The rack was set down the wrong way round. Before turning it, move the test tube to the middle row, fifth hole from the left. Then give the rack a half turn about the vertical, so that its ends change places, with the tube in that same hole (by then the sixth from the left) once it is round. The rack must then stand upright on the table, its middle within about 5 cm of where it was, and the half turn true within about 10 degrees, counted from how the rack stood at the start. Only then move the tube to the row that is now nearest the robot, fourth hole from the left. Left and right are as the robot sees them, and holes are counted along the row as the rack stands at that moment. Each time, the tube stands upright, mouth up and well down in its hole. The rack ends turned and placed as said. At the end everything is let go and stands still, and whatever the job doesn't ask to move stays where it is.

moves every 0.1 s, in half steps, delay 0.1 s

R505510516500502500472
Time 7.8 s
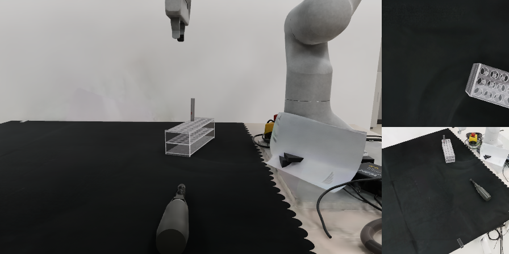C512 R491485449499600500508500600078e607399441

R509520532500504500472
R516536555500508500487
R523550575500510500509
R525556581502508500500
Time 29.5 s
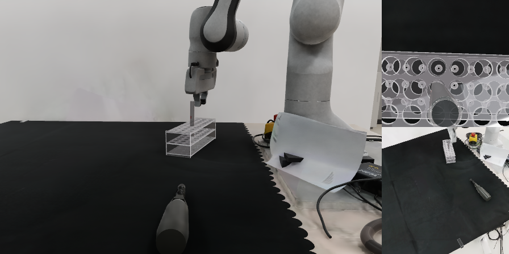C512 R508532491495600504535498594037e571394453

R572506557507506534495e572514561
R566524562505504534495e508512564
R561536566505504532500e465512567
R542532546505500520506
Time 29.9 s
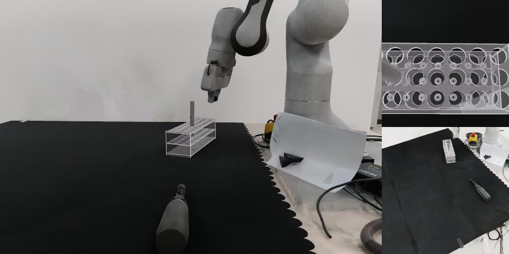C512 R518532500481598508538500592029e583395460

R525524527506498510500e449504532
R508514512506498502500
R500506502
hold
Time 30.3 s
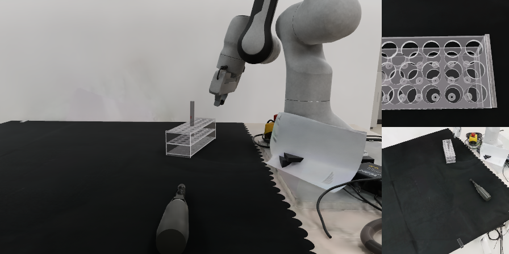C512 R523535504474596510539501592031e579396465

hold
hold
hold
hold
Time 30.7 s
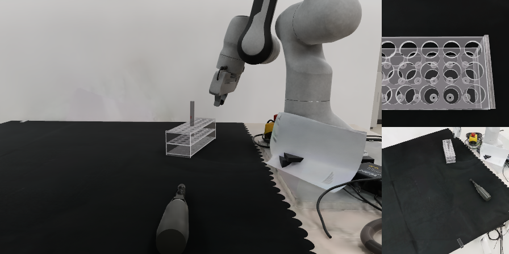C512 R523535505474596510538500592031e578396465

hold
hold
hold
hold
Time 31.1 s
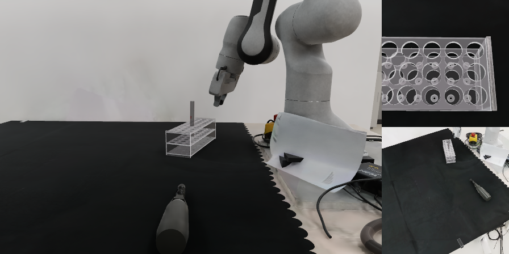C512 R522535504475596511537500593031e577396465

hold
hold
R506514512500500502500
R511528526500500504500
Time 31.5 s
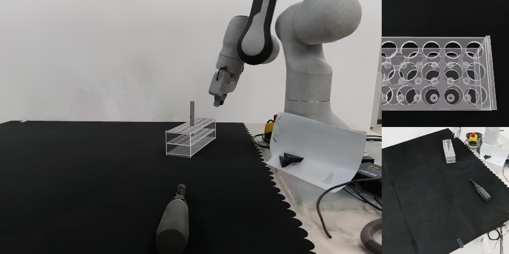C512 R522535505475596511538500592031e576396465

R520548543e479528583
R526568553502494504500e482544617
R526568547500494504500e490548616
R520584543498492506500e497566646
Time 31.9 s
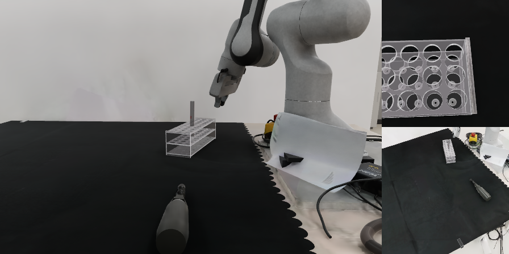C512 R524537510473595514541498591031e574397470

R511598532494492508500e508582664
R505600516490492508500e514586662
R494602500486492509500
R486592489486492509500
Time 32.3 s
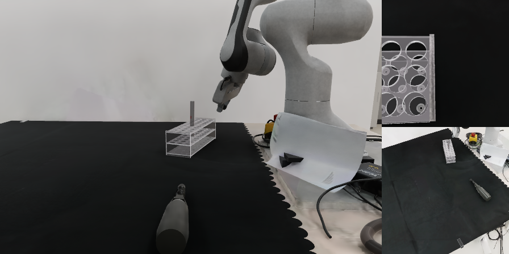C512 R526543518470594519541494591031e573402481

R484578489488492508500
R484566489492492506500
R487556486492494504500
R489552486492494502500
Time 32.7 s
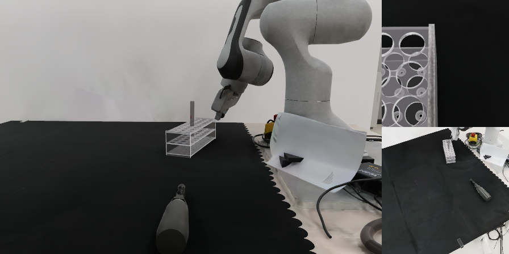C512 R524550519466592518541498591031e574410494

R489550486492494500500
R490550488494492498500
R487554486492492498500
R489554484492492498500e500550554
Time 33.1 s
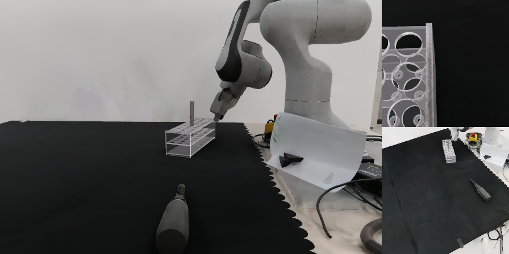C512 R523551520465592519541497591031e574412497

R491554482490492498500e506548552
R495554480488492498500
R495554480486492499500
R495554478486494499500
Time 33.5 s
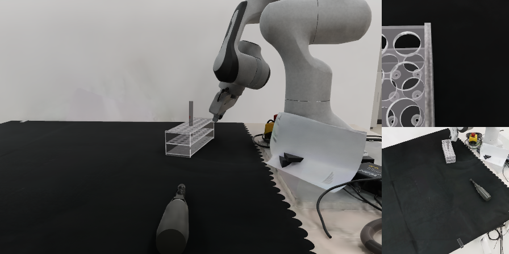C512 R523551520465591521541495591031e573413497

R495554478486494499500
R495554478486494499500
R495554478486492499500
R495554478486492501500
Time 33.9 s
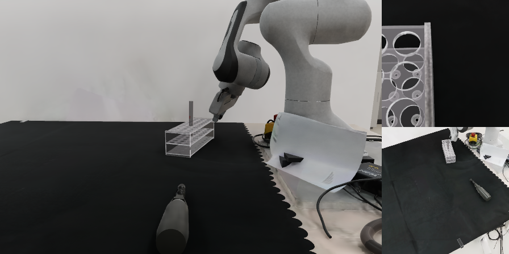C512 R523551520465591521541495591031e573413497

R495526478486492501500
R495500478486492501500
R503494476486492499500
R515490475488494498500
R527496473490494496500
R533504467490494496500
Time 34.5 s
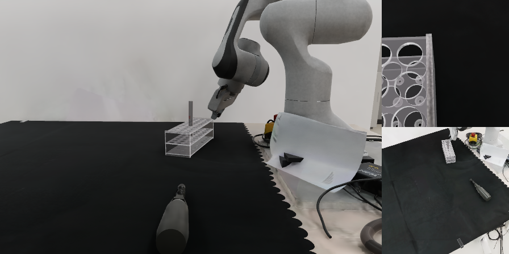C512 R522548521464591519541497591031e576411495

R531510461488492496500
R529512461488492496500
R521512463488492498500
R515512467490492498500
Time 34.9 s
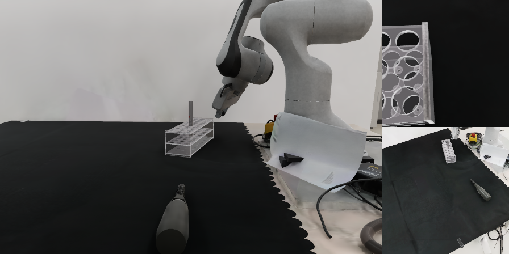C512 R525548519465592519542497591031e578409493

R509512470490490498500
R507512470490490498500
R505512472490490498500
R507514472490492498500
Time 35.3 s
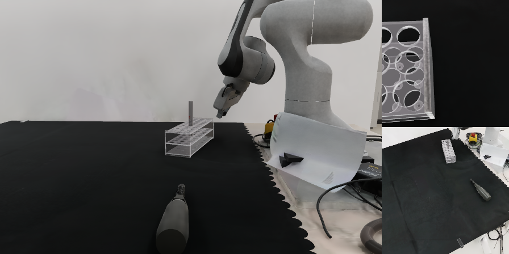C512 R526548519465592518541498591031e579409493

R507512478492494498500
R505508486496496498500
R502504492
hold
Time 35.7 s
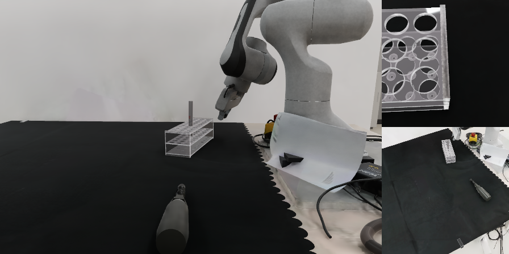C512 R527549516465593514538501592031e580409493

hold
hold
hold
hold
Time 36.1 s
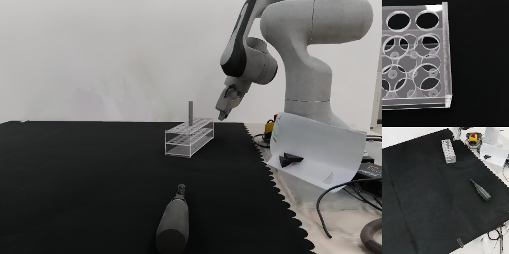C512 R527549515465593514538501592031e580409493

hold
hold
R490510506
R484522511500496500500
R479532517
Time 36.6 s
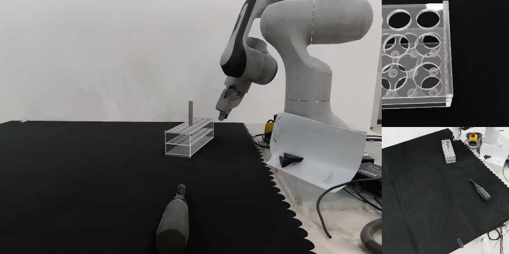C512 R527549515465593513538501593031e579409493

R473538519502496500500
R473540517
R473542515
R476540513
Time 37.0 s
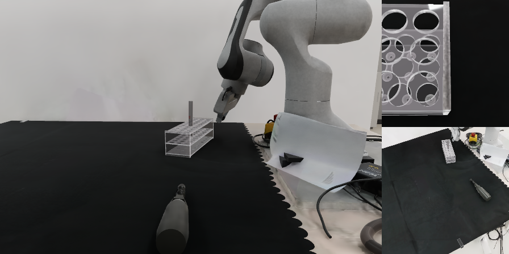C512 R525552517467593513535499594031e575411495

R478536513
R482532511
R482530511
R482530511
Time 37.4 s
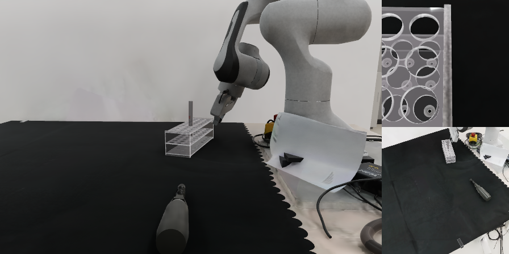C512 R522554518466593513534499594031e573413498

R482528511
R486526509
R490524506
R494524506
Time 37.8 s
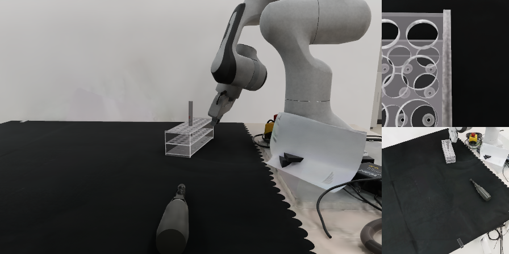C512 R520555519466593513534499594031e572414499

R496522506
R496522502
R496518498
R496512496
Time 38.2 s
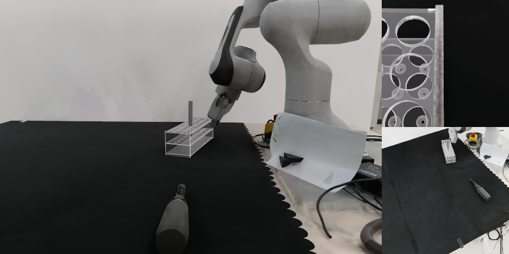C512 R520557520466593514535499594031e572417501

R498504498
hold
R502494500
R502492500
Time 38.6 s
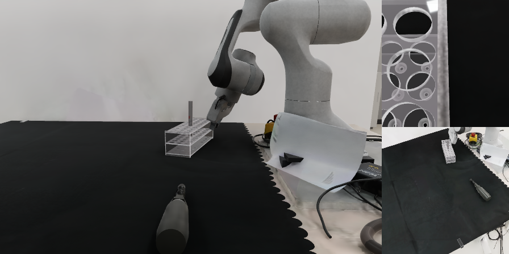C512 R519558519465593513536500593031e572419504

R502492500
R502492500
R502494500
R504494500
R504494500
R504494500
R504496498
R504496496
R504498494
R502500494
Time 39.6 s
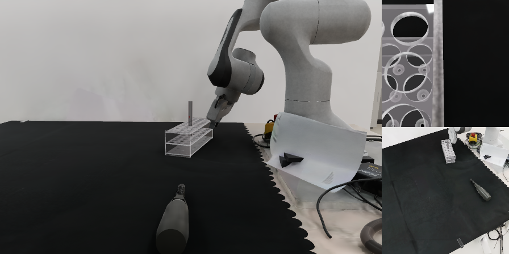C512 R519558520465593514536499593031e572418503

R502500496
hold
hold
hold
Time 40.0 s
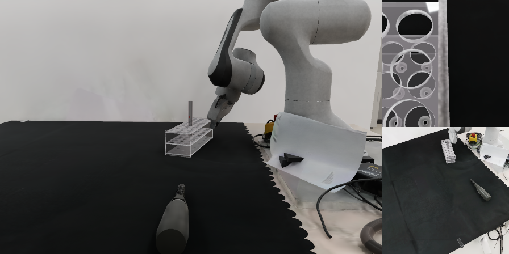C512 R520557519465593514535499594031e572418503

hold
R500500500498500500469
R500500500498500500469
R500500502498500500482
hold
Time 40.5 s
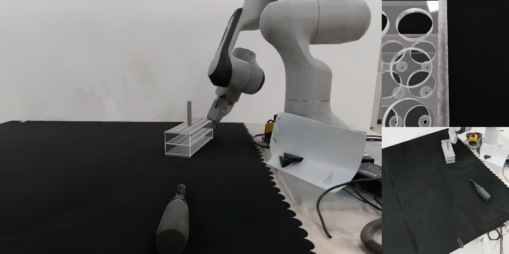C512 R520558519466593513535500594004e572418503

hold
hold
R500490502
R498480502
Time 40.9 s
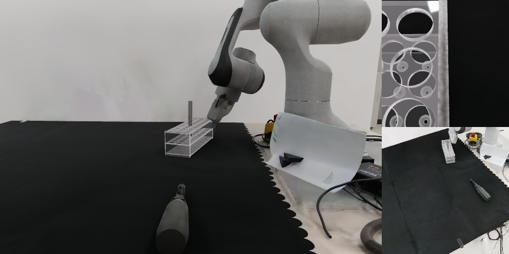C512 R520558519466593513535500594005e572417502

R498466502
R498456500
R494454500502494500496
R492456502502488500496
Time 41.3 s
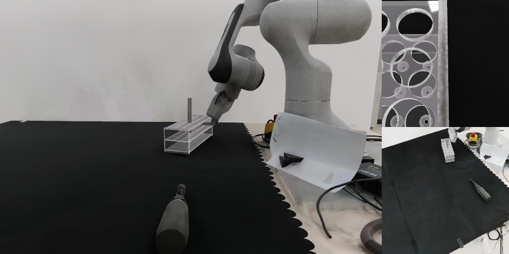C512 R519554520465593513535500594005e574415499

R480468509502474500496
R468480513500466502496
R457490522500454502496
R445496530502446504496
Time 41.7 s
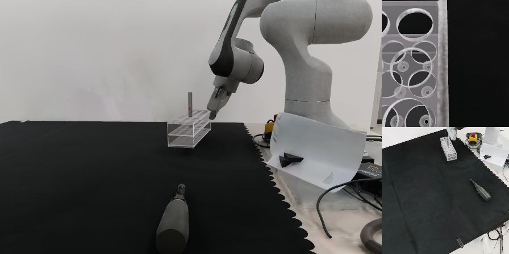C512 R517550521465593508525501597005e575410494

R435500534502442504496
R431502533502440506496
R425506527502438506496
R421508521500438508496
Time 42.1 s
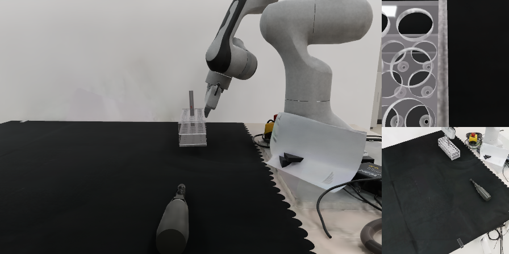C512 R511548524466594499499500600005e576410494

R419512515498438510496
R418514511498438510496
R418514507498438510496
R418516503498438510496
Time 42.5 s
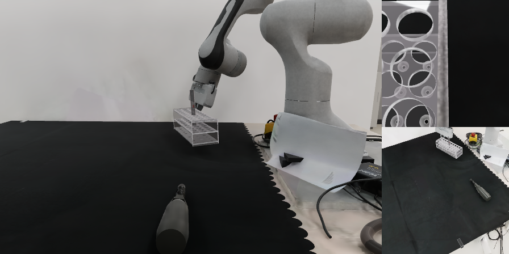C512 R502548525468594489470501595005e577412497

R418516497496438510496
R416516493496438508496
R415516487498438508496
R417516483498436508496
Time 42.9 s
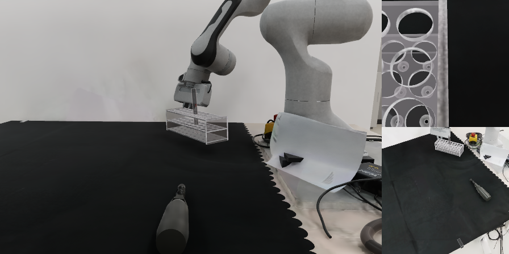C512 R493547524472594479444502583005e577416501

R421516477498436508496
R423518473498438508496
R427518471498438508496
R431520467498438506496
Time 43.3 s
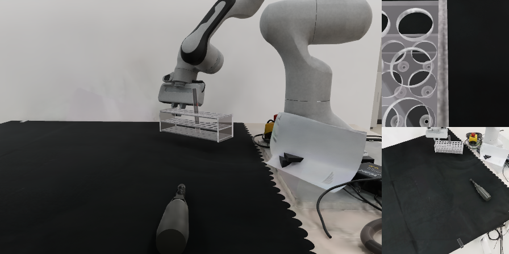C512 R484547520479594471422502562005e573420505

R435520462498438506496
R438520460498438506496e474560543
R442520456498438506496e476558541
R444520454496438506496
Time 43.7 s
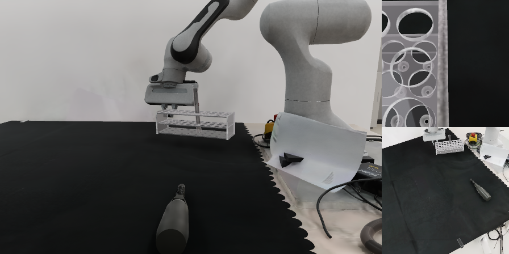C512 R477547514489594466407502537005e569424507

R450520450496438506496
R452520450496438506496
R458520446496438506496
R462520443496438506496
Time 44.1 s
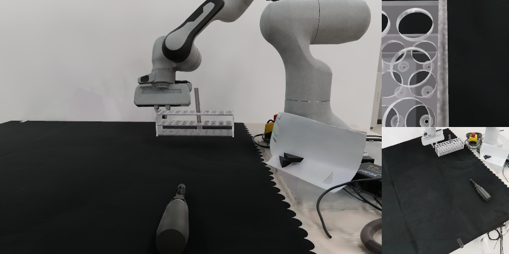C512 R473547506499593463400502508005e566427509

R468520443498438506496
R472520443498438506496
R478520441498438506496
R482520441498438504496
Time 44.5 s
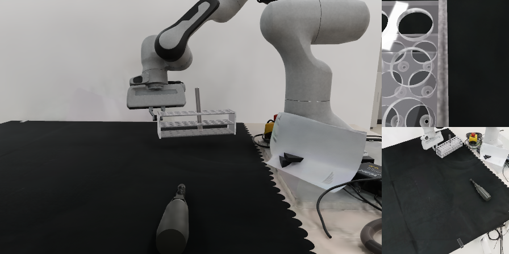C512 R471547497510593464402502479005e561428510

R488520440496438504496e473538519
R492520440496438504496e475538519
R498520438496438504496
R502520438496438506496
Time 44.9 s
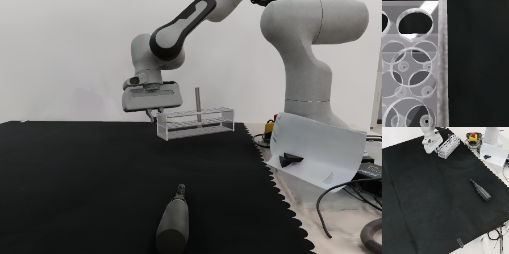C512 R471547488520593468412503452005e557429509

R510520436496438506496
R516518435496436504496
R522518439496438504496
R522516445496442504496
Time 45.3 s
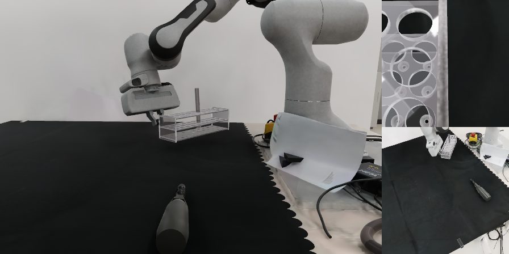C512 R474548480528592474430502429005e555430509

R516516457498454504496
R515518465498460504496
R511520474498464504496e492520510
R509520478498468506496e494520510
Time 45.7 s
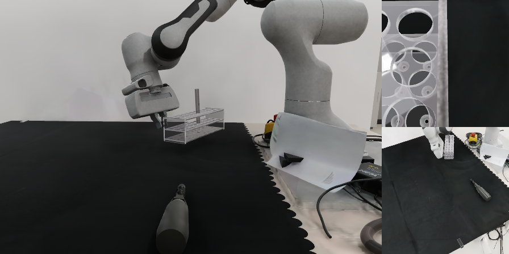C512 R478548474534592480446501416005e554429509

R505518480498472506496
R501522482498478506496
R499526484498480504496
R497530484498482504496
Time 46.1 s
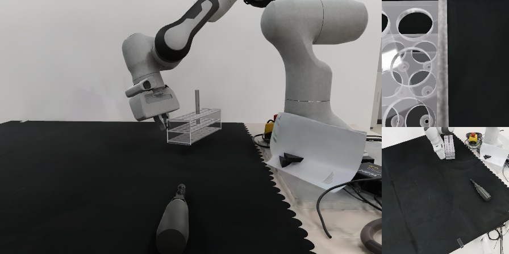C512 R480549472535592484455502411005e554429508

R495532484496484504496
R493530484496486504496
R491526486496488504496
R490524488496490504496
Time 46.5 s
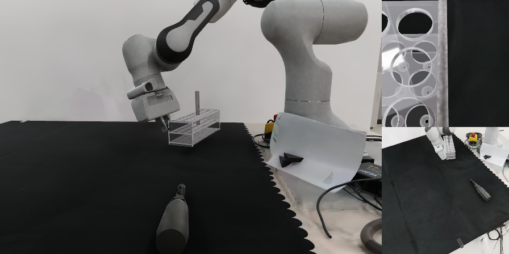C512 R481550472536592486458502409005e553430508

R490522490496492504496
R490522490496492504496
R490522490496492504496
R490520488496494504496
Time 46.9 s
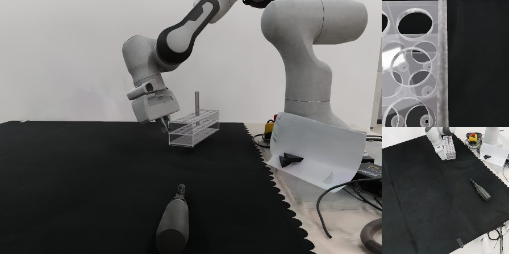C512 R481551471536592486460502408005e553430509

R488516490496496504496
R488508496
R488502502
R492498506
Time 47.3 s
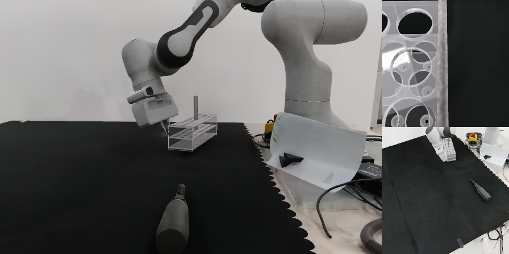C512 R481553470535592485462500407005e552433510

R496496506
R500496502
hold
R504498500
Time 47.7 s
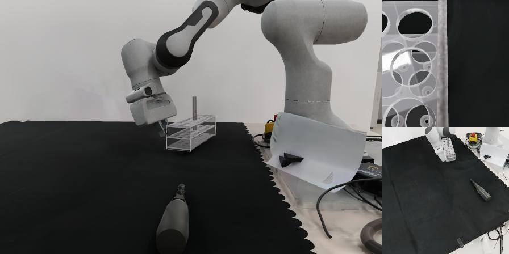C512 R480553470535593485462499407005e552433510

R504498500
R504498500
R504498500
R504498500
R504498500
R504498500
R504498500
R504498500
R504498500
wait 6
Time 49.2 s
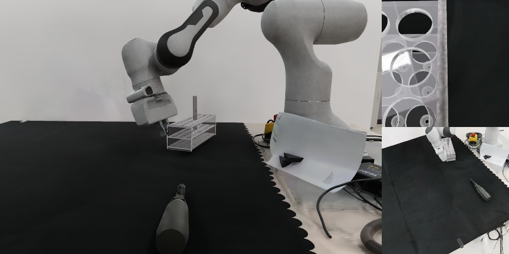C512 R480553470535593486463500407005e552433510

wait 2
R500508500
R500516500
R500522500
R498526498
R496526498
R494522496
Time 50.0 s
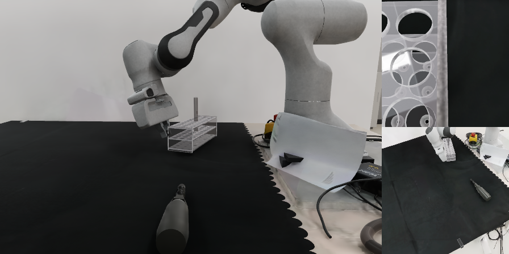C512 R481555471535593486462500408005e551433510

R494520496
R492518496
R492516496
R492514496
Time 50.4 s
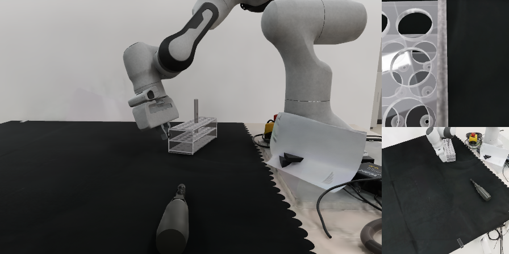C512 R481556471535593486463500407005e551433510

R490514496498502500528
R490514496498502500528
R490512494498502500525
R490512494
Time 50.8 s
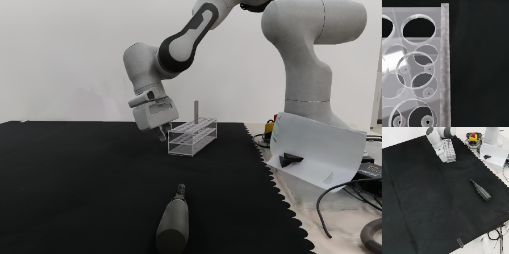C512 R481557471535593487463500407031e550433510

R492510494
R496508498
R498504500
hold
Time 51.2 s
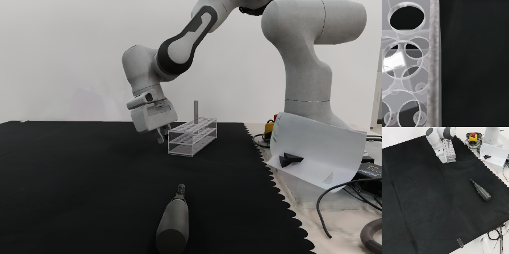C512 R480558470534593485462499408031e550436511

R502496502
R496480506
R490464508
R485436517504500502500
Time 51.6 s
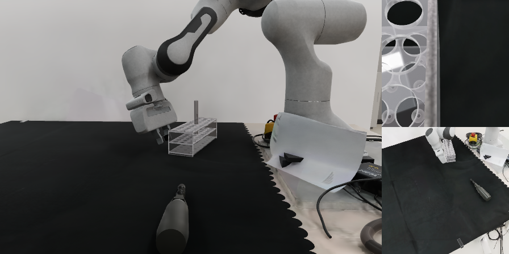C512 R479558470534593485462499408031e550436511

R485414521504502504500
R503390536509508516500
R526376547513514524500
R552370560517518529519e648382442
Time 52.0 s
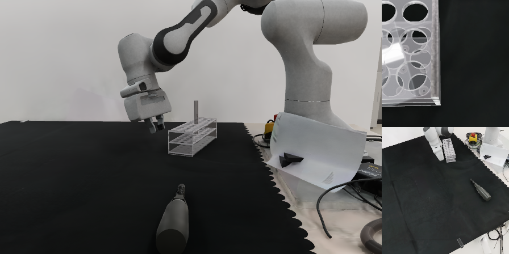C512 R473548473528595487461499408031e555433510

R574376563519520533519e665380426
R586408565517516525512
R591442567517512519500
R584470561513506514500
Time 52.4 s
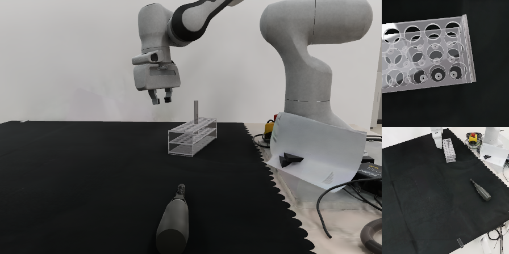C512 R478529485510599492451498413051e575422506

R572486555510502510500
R562494548508498508500
R554496540506496506500
R547498530506494504500
